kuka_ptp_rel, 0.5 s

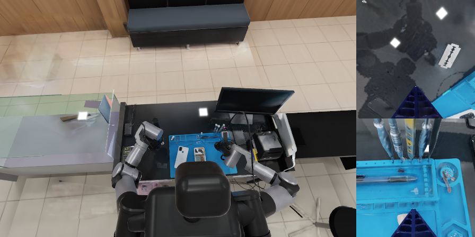R joints -23 -60 44 -113 -20 57 -28, 412 -275 41, 61 0 -79, 0 -100 -1, 1. L joints -45 27 -23 -81 41 103 12, 397 170 53, -1 0 -100, 71 -71 -1, 1. Camera 30 36 1225, 45 -1 -89, -5 -100 -1

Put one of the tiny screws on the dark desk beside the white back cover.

R: PTP_REL {A1 -0.18, A2 1.20, A3 0.45, A4 2.60, A5 0.80, A6 -1.67, A7 -0.47}
R: GRIP(0.0)
L: PTP_REL {A1 -5.25, A2 -4.66, A3 -13.10, A4 -2.63, A5 2.89, A6 -0.99, A7 0.80}
L: GRIP(0.0)
